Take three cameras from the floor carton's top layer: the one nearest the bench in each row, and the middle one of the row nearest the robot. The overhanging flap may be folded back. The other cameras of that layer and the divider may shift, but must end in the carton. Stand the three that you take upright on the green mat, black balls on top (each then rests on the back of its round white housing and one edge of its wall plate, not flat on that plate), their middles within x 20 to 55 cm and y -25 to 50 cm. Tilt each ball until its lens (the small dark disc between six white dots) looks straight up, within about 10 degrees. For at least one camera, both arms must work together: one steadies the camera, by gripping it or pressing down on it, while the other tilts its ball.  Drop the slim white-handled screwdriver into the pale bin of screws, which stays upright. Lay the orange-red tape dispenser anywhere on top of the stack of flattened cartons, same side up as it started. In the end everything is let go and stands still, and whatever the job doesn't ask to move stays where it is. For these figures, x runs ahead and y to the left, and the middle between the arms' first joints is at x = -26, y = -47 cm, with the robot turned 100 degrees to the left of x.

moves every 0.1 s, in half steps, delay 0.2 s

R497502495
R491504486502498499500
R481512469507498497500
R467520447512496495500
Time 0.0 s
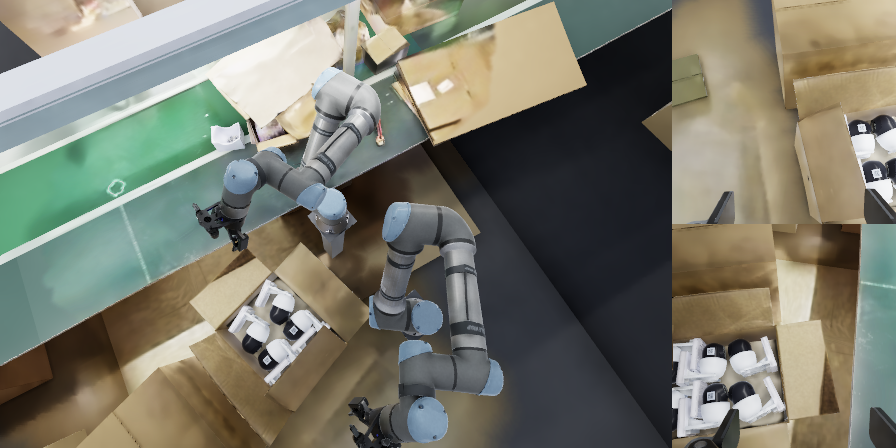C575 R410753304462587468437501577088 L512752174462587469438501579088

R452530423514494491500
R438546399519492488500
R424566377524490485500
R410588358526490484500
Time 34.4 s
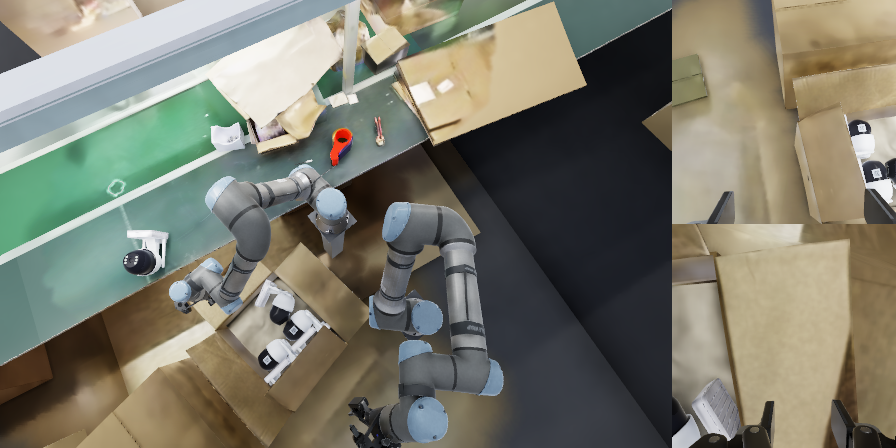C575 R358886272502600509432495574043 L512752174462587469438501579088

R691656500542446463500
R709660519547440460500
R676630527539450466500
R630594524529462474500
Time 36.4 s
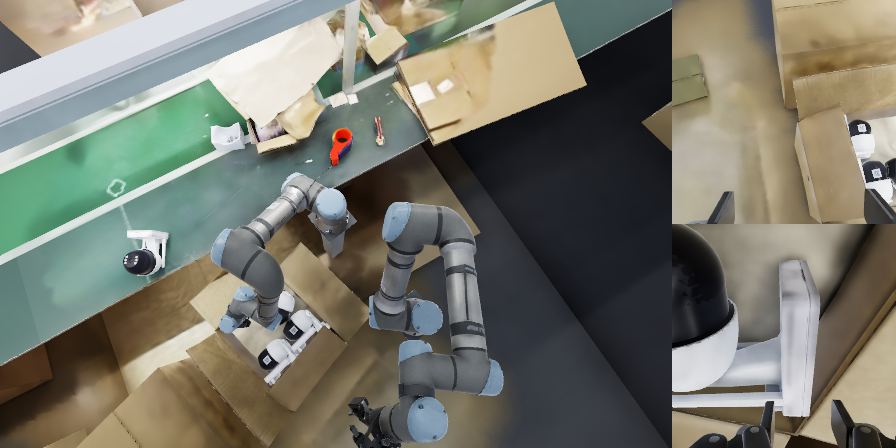C575 R400921273519588544408501539043 L512752174462587469438501579088

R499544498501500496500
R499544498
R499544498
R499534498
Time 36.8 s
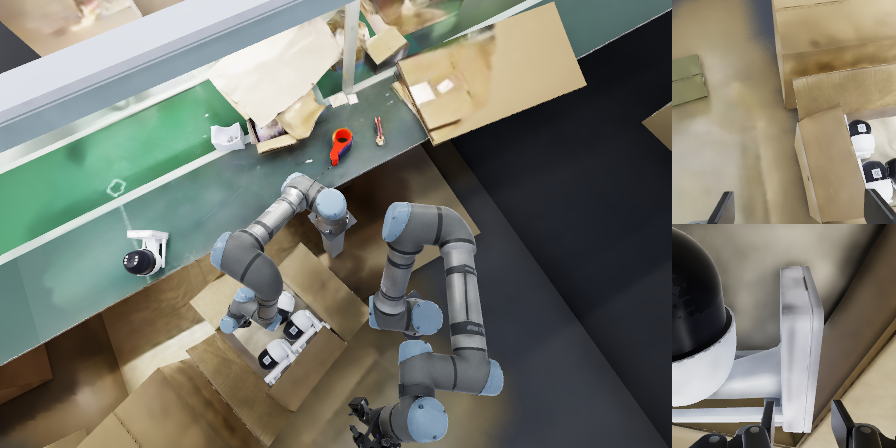C575 R400926273520587544408502539043 L512752174462587469438501579088

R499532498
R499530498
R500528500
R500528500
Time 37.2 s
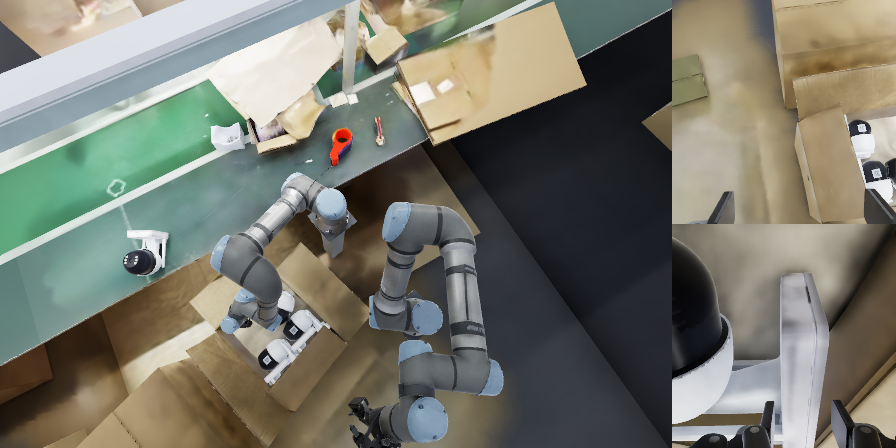C575 R400930273521587544408502539043 L512752174462587469438501579088

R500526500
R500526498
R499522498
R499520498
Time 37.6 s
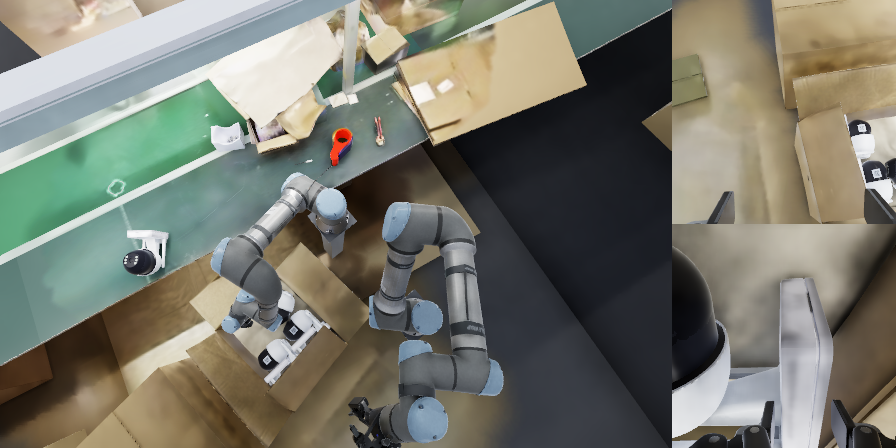C575 R400933273521587544408502539043 L512752174462587469438501579088

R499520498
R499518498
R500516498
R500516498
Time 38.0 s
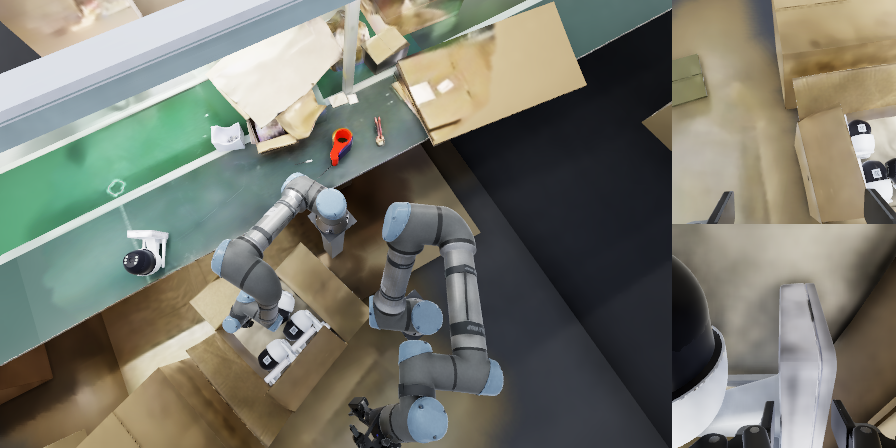C575 R400936273521587544408502539043 L512752174462587469438501579088

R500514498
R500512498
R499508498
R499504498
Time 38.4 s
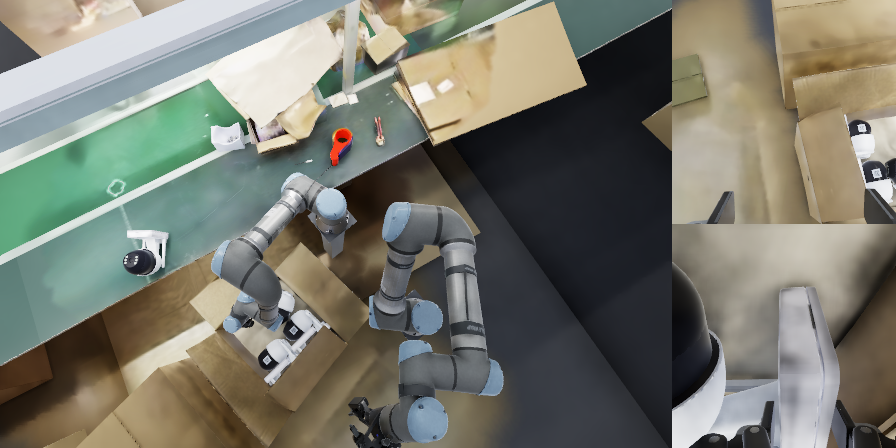C575 R400938273521587544408502539043 L512752174462587469438501579088

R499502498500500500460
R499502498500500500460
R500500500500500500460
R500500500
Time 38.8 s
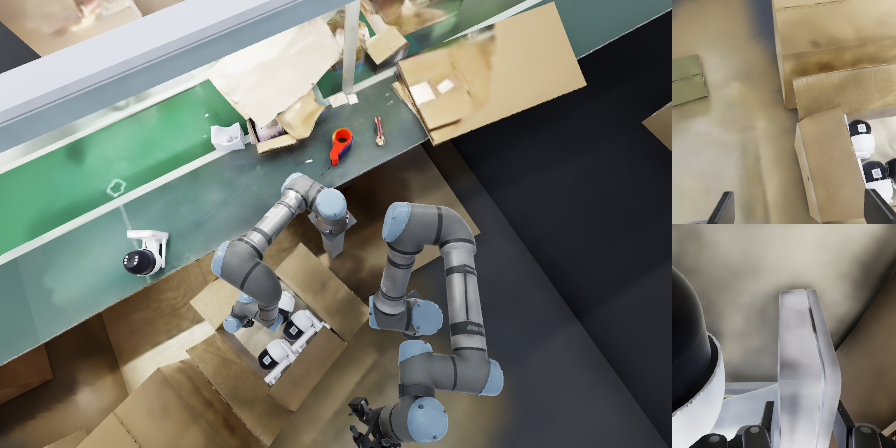C575 R400938273521587544408502539043 L512752174462587469438501579088

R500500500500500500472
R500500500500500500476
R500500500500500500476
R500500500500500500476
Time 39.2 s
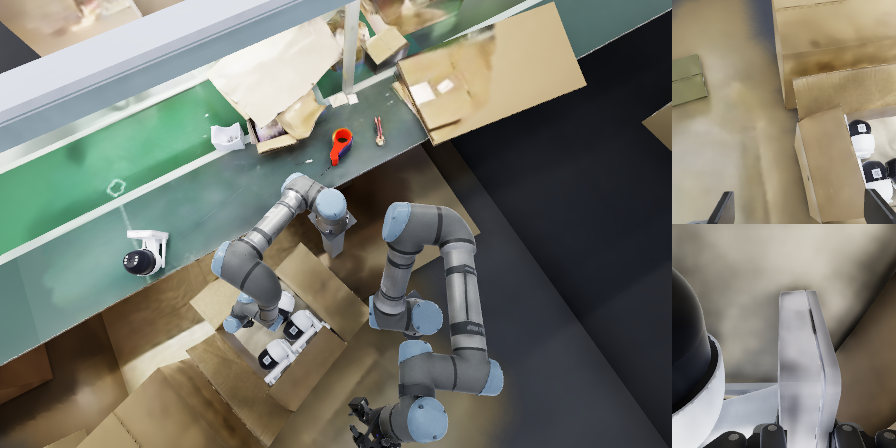C575 R400938273521587544408502539025 L512752174462587469438501579088

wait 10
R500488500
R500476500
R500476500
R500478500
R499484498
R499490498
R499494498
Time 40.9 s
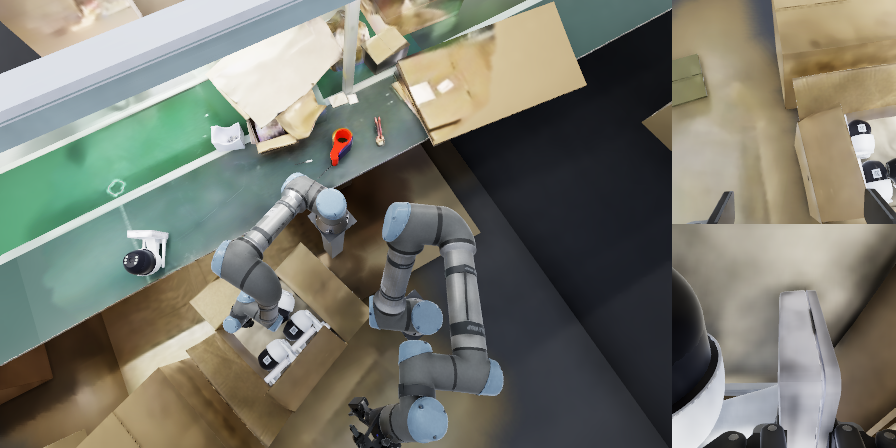C575 R400936273521587544408503539025 L512752174462587469438501579088

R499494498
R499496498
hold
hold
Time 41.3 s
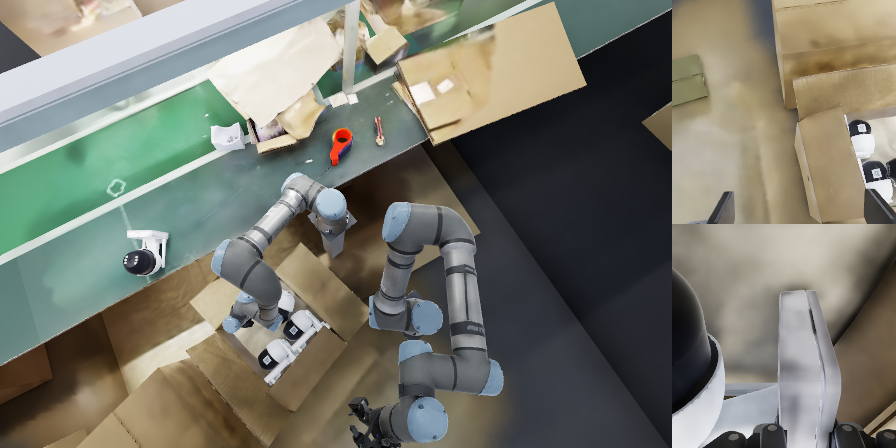C575 R400936273521587544408503539025 L512752174462587469438501579088

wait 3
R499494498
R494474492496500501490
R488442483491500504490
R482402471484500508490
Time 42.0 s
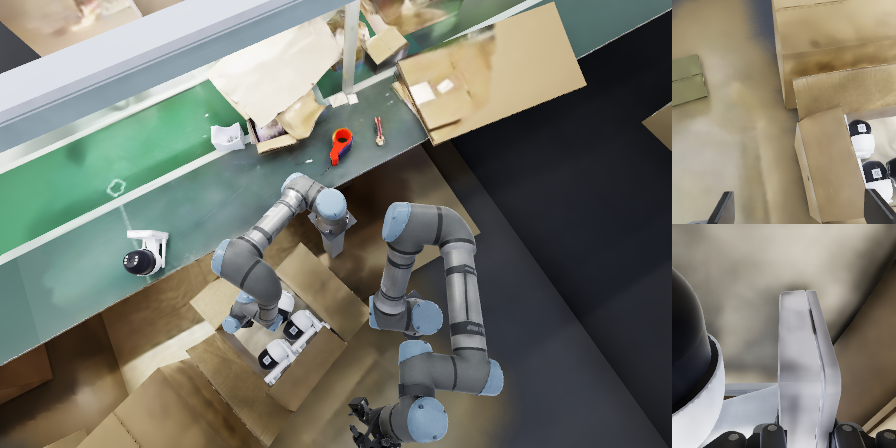C575 R400935272521587544408502539025 L512752174462587469438501579088

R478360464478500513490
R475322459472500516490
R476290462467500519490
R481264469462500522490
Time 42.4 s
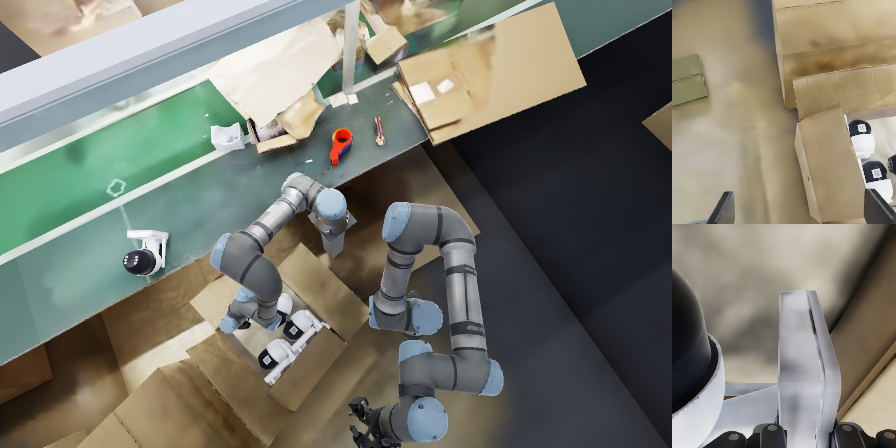C575 R398922269517591538408502539025 L512752174462587469438501579088

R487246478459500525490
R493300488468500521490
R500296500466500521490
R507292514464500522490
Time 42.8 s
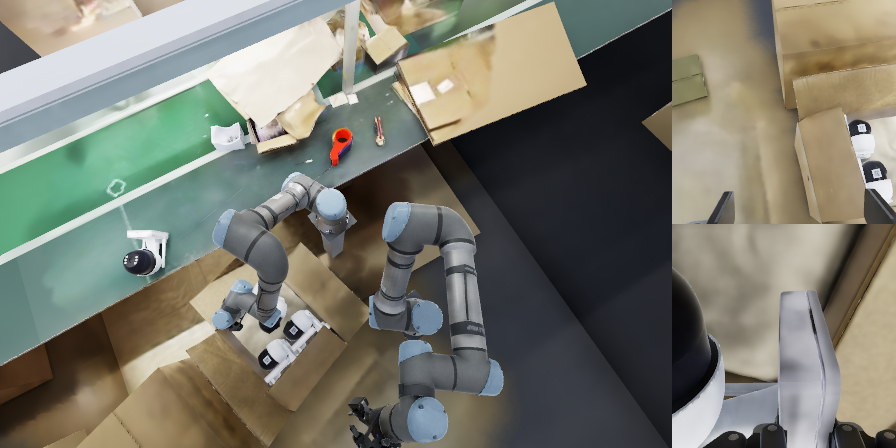C575 R395894265509597523408499538025 L512752174462587469438501579088

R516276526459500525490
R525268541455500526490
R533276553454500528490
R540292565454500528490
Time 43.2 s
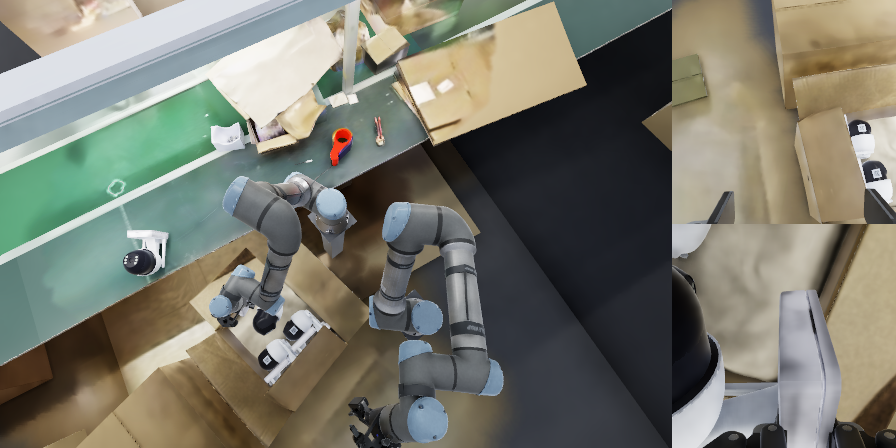C575 R396869267499600508408496539025 L512752174462587469438501579088

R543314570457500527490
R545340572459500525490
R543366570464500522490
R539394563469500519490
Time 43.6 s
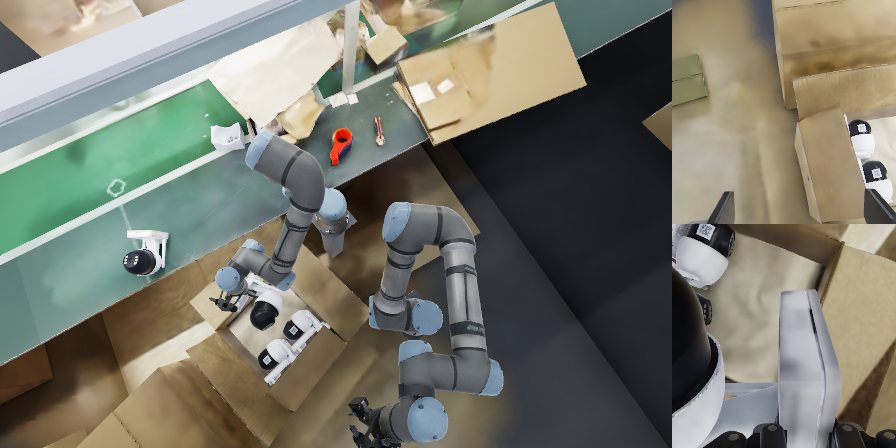C575 R401844274488599490409493540025 L512752174462587469438501579088

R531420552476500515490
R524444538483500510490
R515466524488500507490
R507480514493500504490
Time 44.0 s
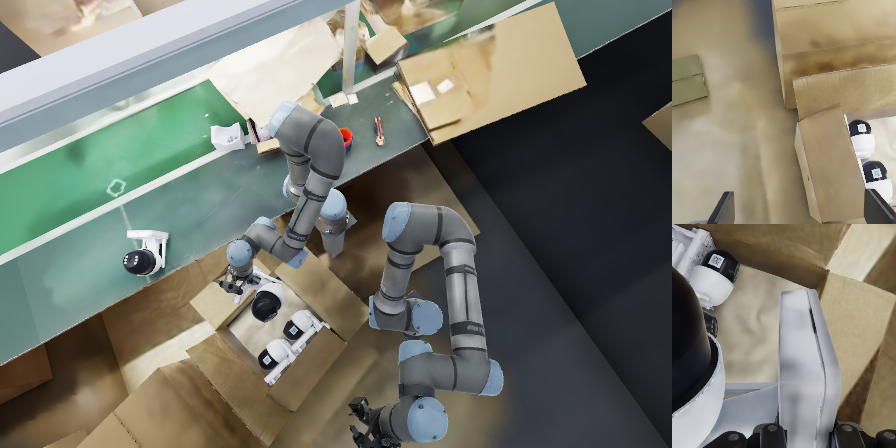C575 R405831281481596478409491541025 L512752174462587469438501579088

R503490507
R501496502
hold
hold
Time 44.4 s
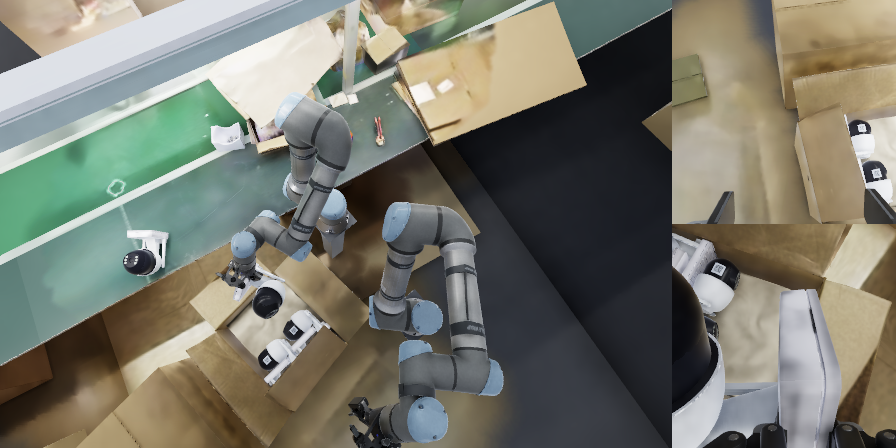C575 R407829283479595475409491541025 L512752174462587469438501579088

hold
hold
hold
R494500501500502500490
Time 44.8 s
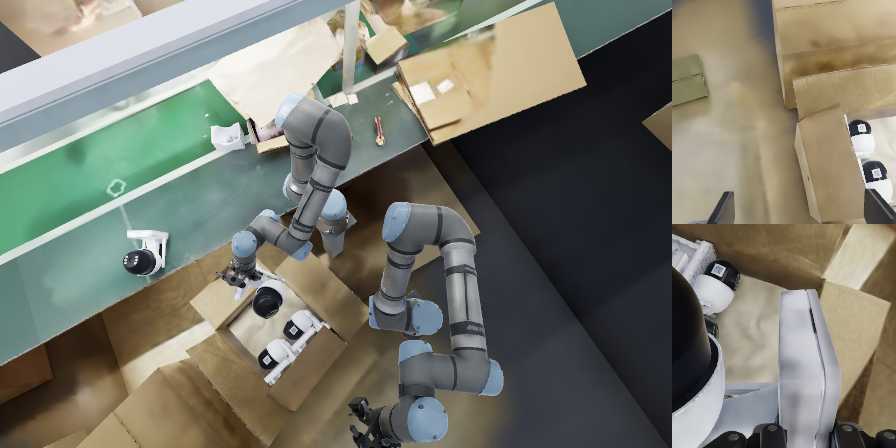C575 R407829283479594475409490541025 L512752174462587469438501579088

R477500503498506501490
R449498506493512504490
R413496510486520507490
R378494522481528512490
R343494539475534517490
R313494563472542522490
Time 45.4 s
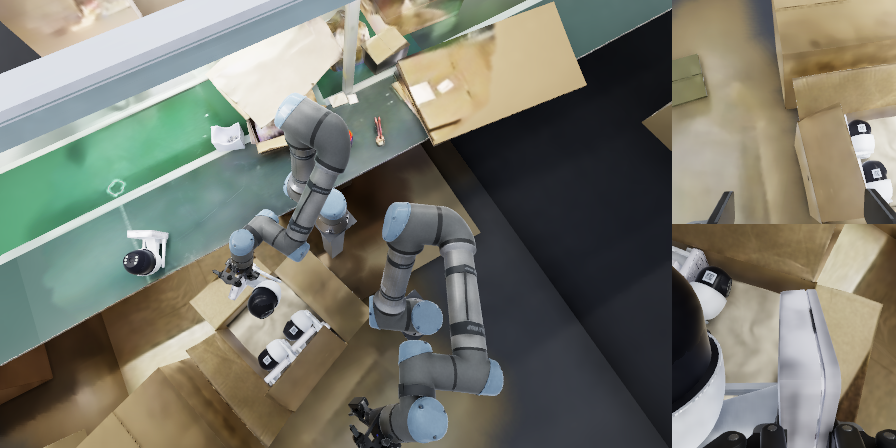C575 R400829284475593473412490547025 L512752174462587469438501579088

R288494590471546526490
R272496623470552532490
R321496606476540525490
R318498634477542529490
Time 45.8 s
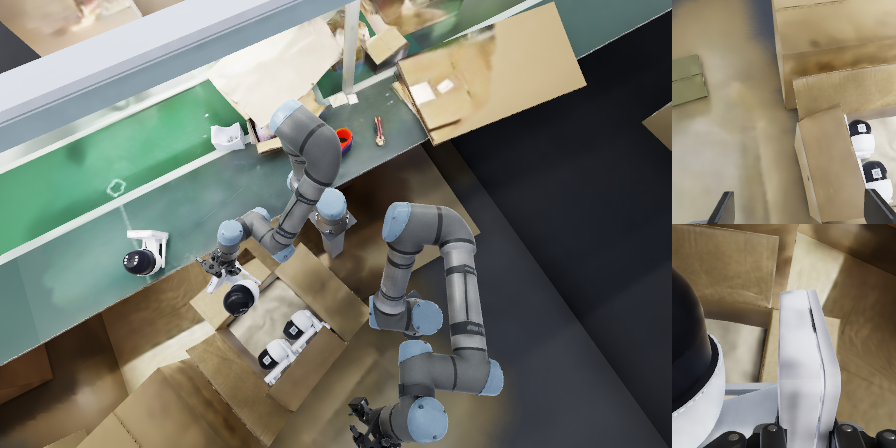C575 R377828292462586468423489562025 L512752174462587469438501579088

R319500665478546532490
R312502706477550538490
R354502673482542531490
R362504702484544533490
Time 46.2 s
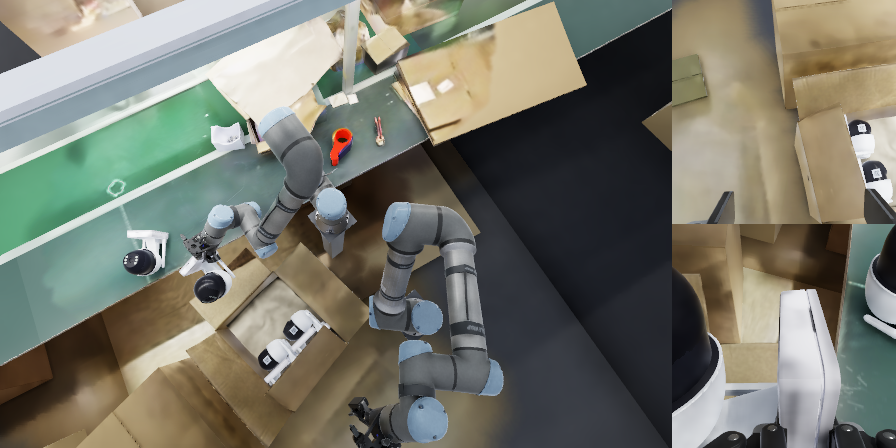C575 R354828309445577468437487577025 L512752174462587469438501579088

R377506724486544534490
R406504681489534528490
R414506706491538531490
R430508720493538531490
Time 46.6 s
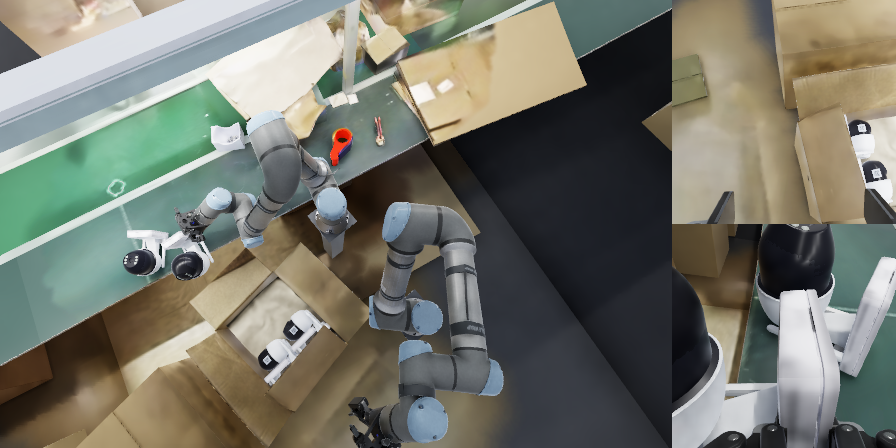C575 R338828333430566475455485588025 L512752174462587469438501579088

R442510737494540534490
R458510741496540534490
R474510722499536531490
R487510686500530527490
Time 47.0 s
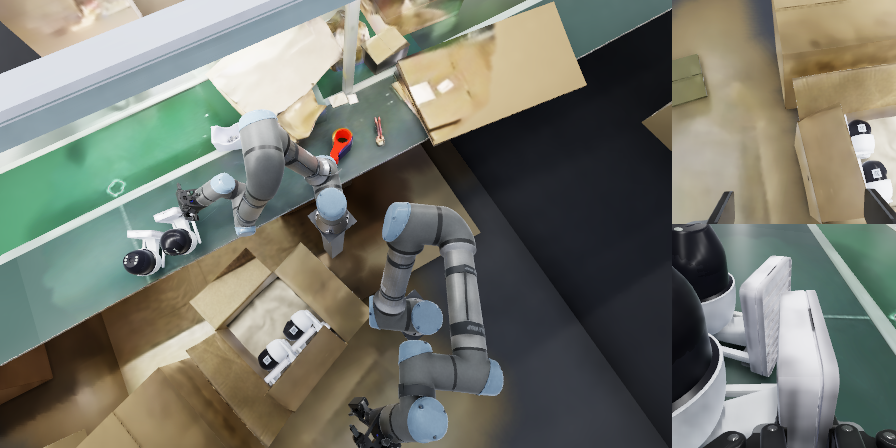C575 R329829359418556485471483594025 L512752174462587469438501579088

R496508639500522518490
R500506588499514512490
R500504551501508506490
R500502527
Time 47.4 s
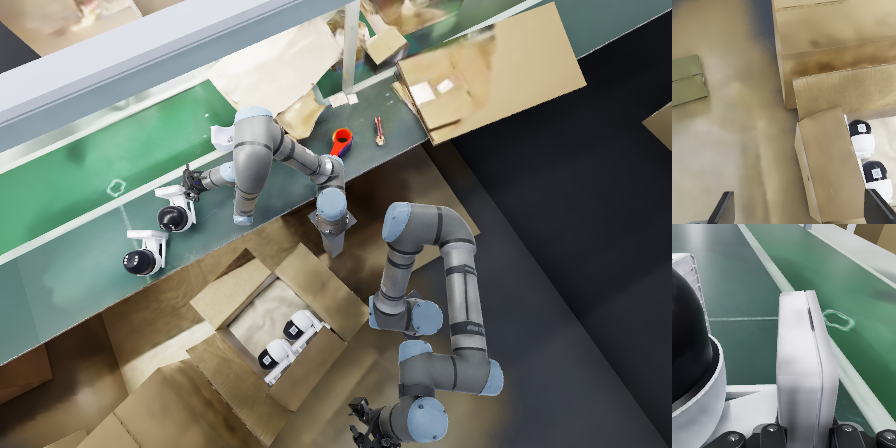C575 R328830380412547495484481597025 L512752174462587469438501579088

R499502512
R499502506
hold
hold
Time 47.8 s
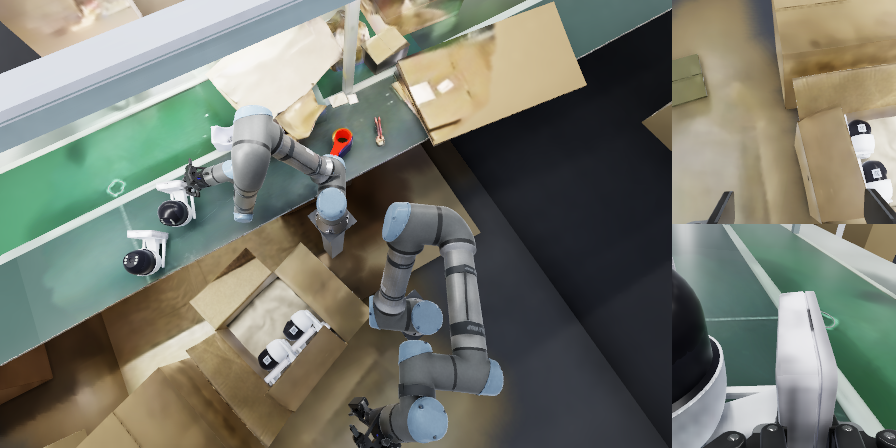C575 R328830383411546496486481597025 L512752174462587469438501579088

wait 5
R500504498
R500510498498500501490
R500514498
R500516498497498503490
R500516498
R500516500
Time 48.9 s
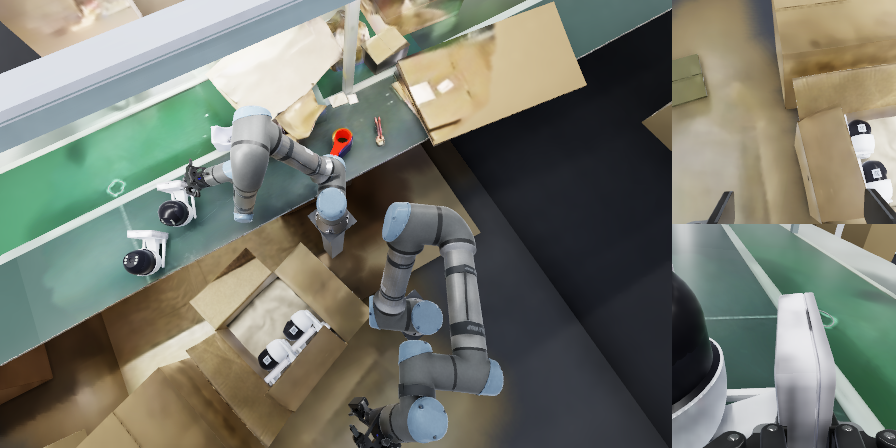C575 R328832383411546496486481597025 L512752174462587469438501579088

R500516500
R500514500
R500512500500500502490
R500512500
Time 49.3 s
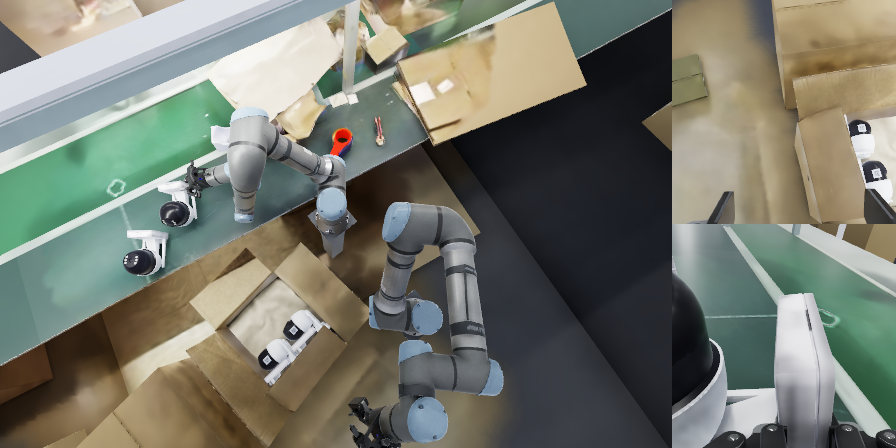C575 R328834383411545495486482597025 L512752174462587469438501579088

R500510498497500503490
R500510498
R500508498
R500508500
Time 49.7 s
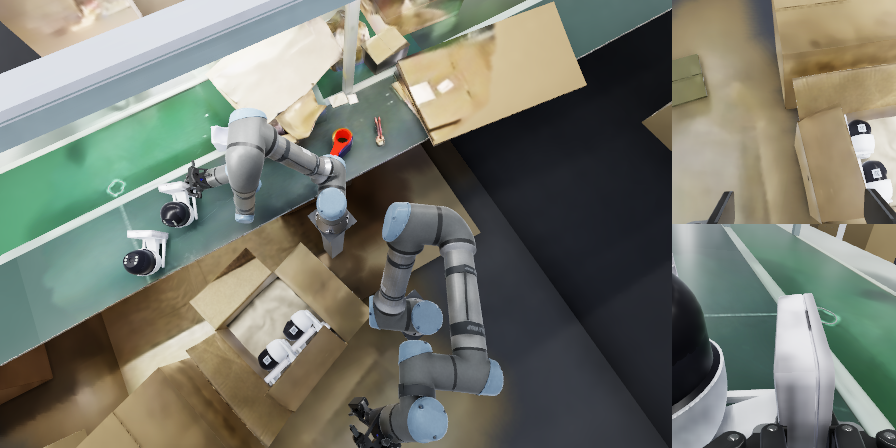C575 R328835383410544495486482597025 L512752174462587469438501579088

R502508500
R502508500
R502508500
R500508500500498502490
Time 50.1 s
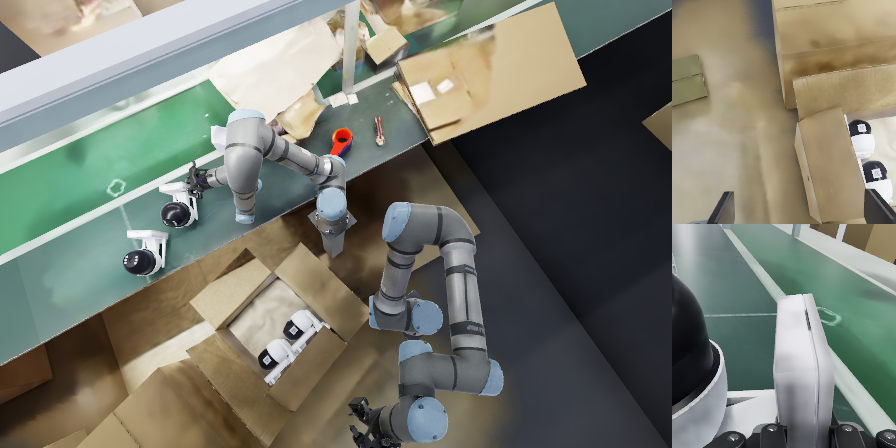C575 R328836383410543495486483597025 L512752174462587469438501579088

R500508498
R500508498
R500506498
R500504500
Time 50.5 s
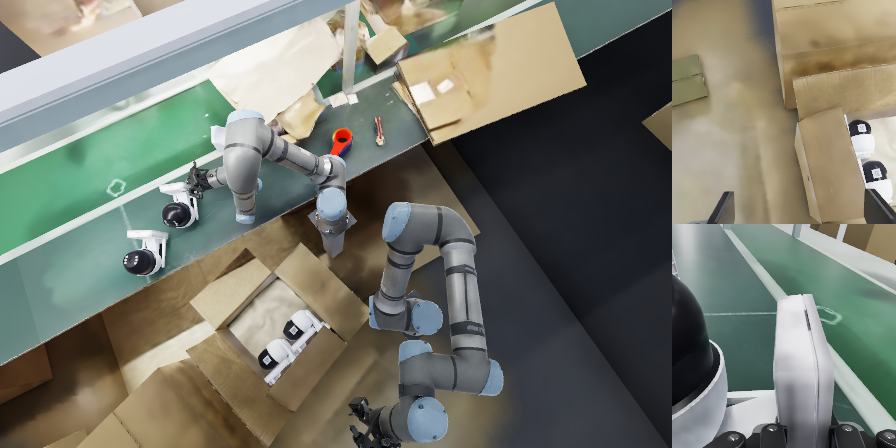C575 R328837383410543495486483597025 L512752174462587469438501579088

hold
hold
hold
hold
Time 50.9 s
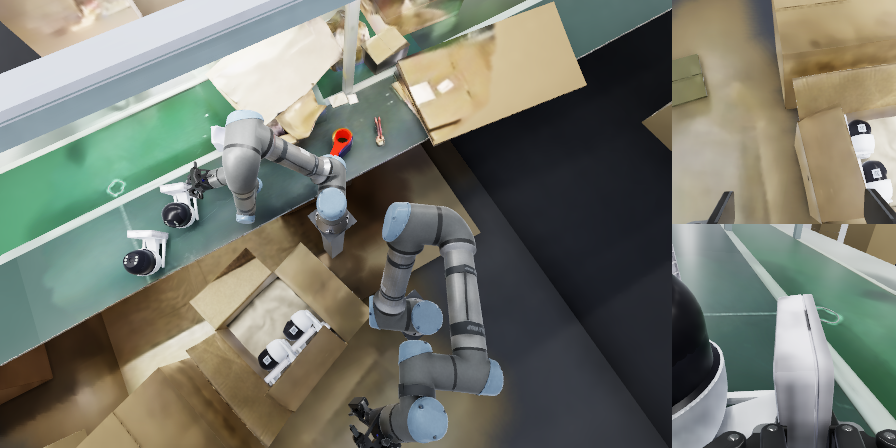C575 R328837383410542494486483597025 L512752174462587469438501579088

R500502500500500500524
R500502500500500500524
R500502500500500500524
R500502498500500500524
R500500498500500500517
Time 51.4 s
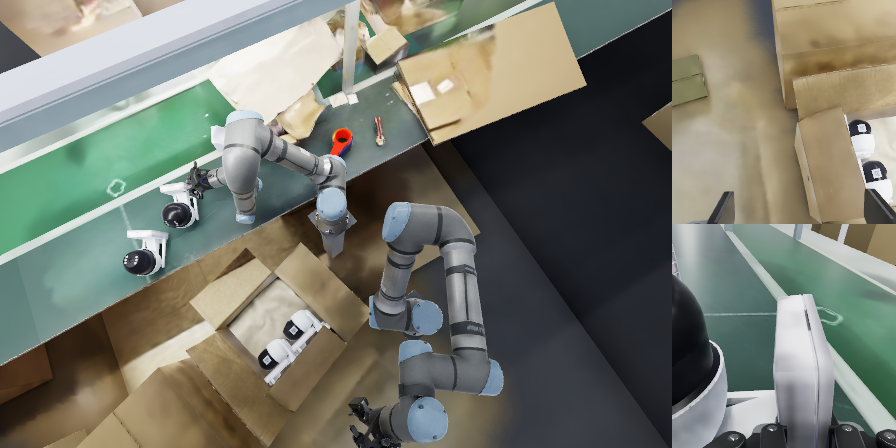C575 R328837383410542494486483597031 L512752174462587469438501579088

hold
R507488497499500494500
R513478497501502488500
R519468496502502484500
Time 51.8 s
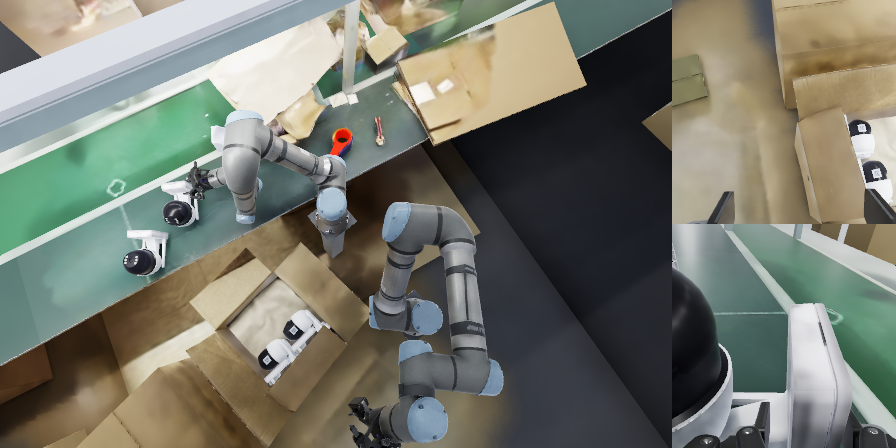C575 R328838383410542494486483597049 L512752174462587469438501579088

R517470498501502486500
R519468496502504484500
R521466497502504482500
R523462497503504480500
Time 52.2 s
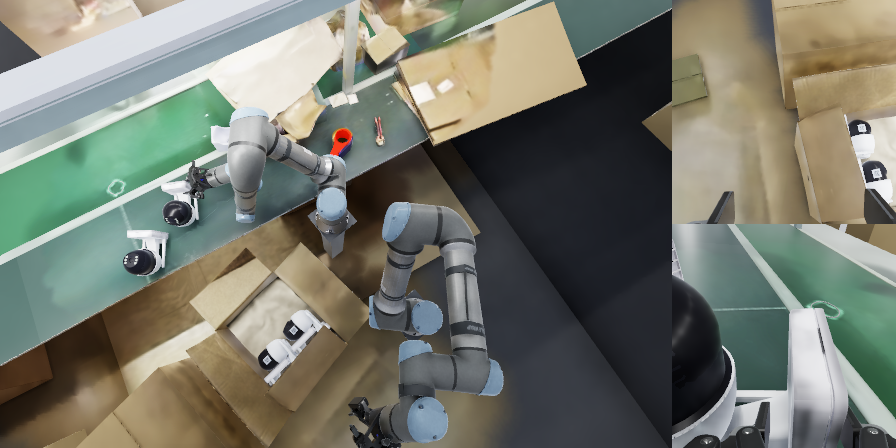C575 R330835383412548495485483597049 L512752174462587469438501579088

R521468497502504482500
R521466497502502482500
R523464497502502482500
R523462497503504480500
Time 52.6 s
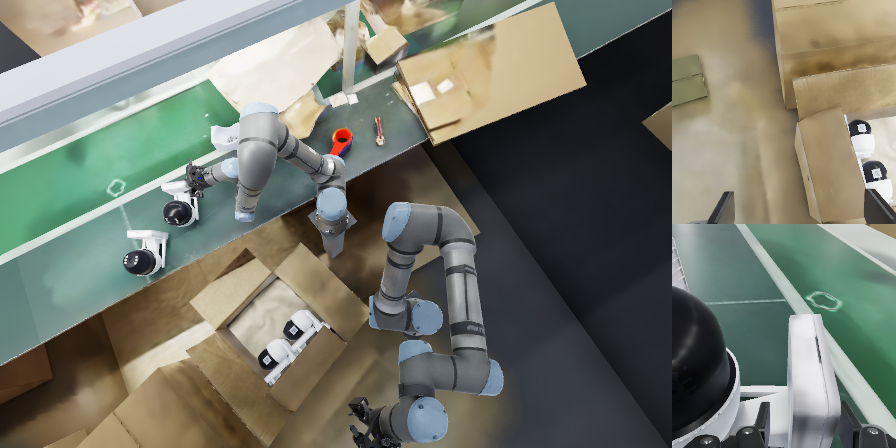C575 R332831383416555497486483597049 L512752174462587469438501579088

R521468497504502484500
R521466497504504482500
R523464497504504482500
R524462495503504480500
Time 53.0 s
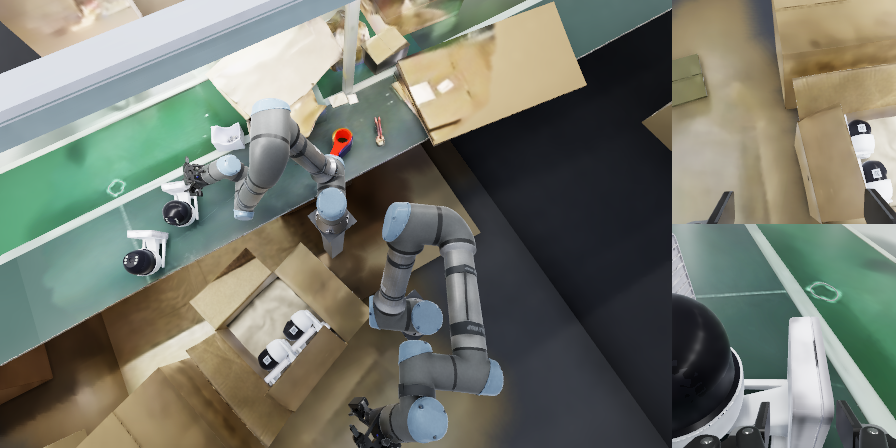C575 R335827382421561499485483597049 L512752174462587469438501579088

R521468497502504482500
R521466497502502482500
R521462497502502482500
R523460497503504480500
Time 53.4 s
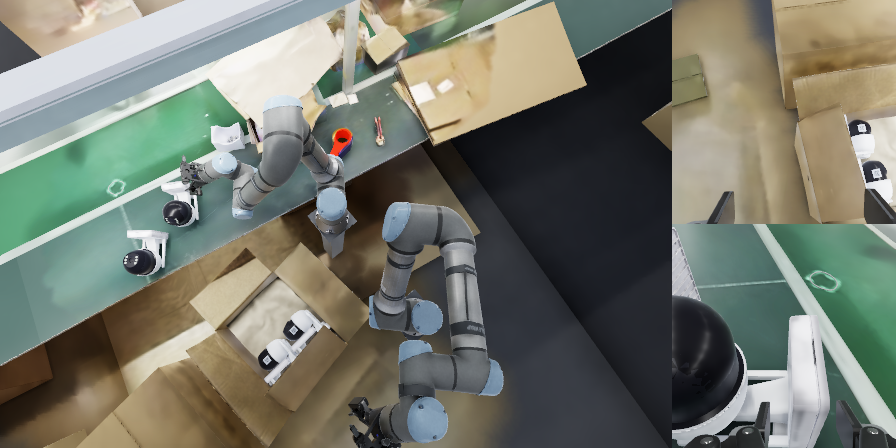C575 R338823382426567501485483597049 L512752174462587469438501579088

R519466496502504484500
R519464496502504482500
R521462497502504482500
R523460497503504480500
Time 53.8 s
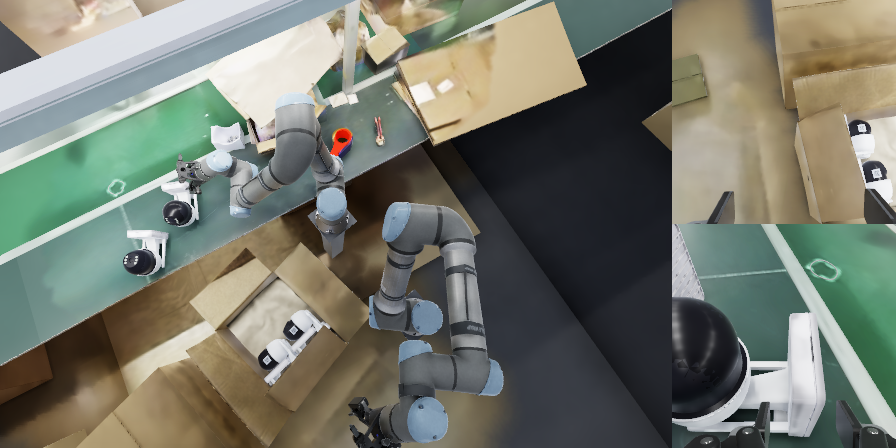C575 R340819382431572502485483597049 L512752174462587469438501579088

R519466496502502484500
R515474497503502488500
R509482498501500494500
R504490499
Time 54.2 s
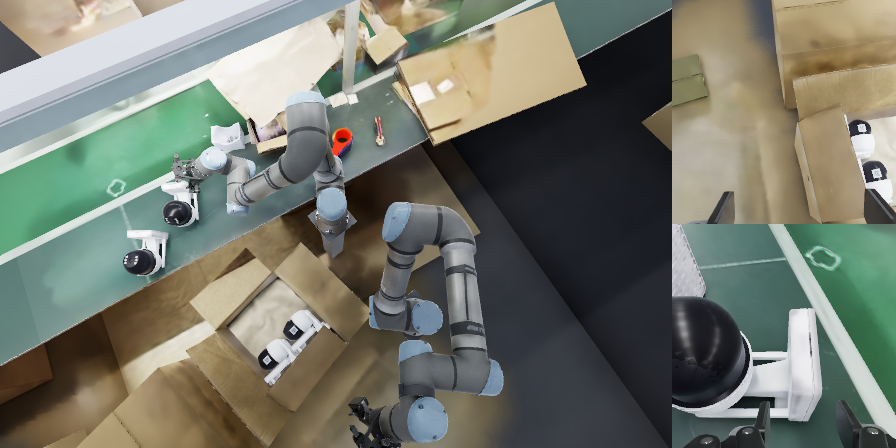C575 R342815381437577504485483597049 L512752174462587469438501579088

R502492500
R500494500
R500496500
hold
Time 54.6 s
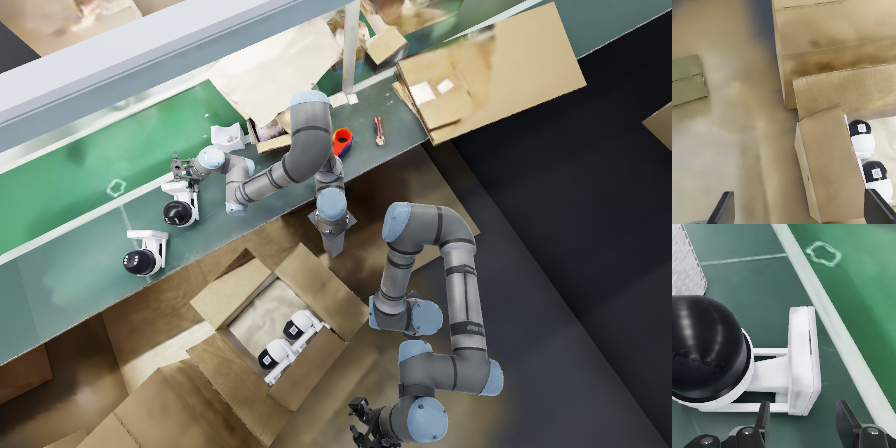C575 R343814381438578504485483597049 L512752174462587469438501579088

hold
R498502489502502499500
R494508457505502495500
R489514415514504493500
R486516367523504491500
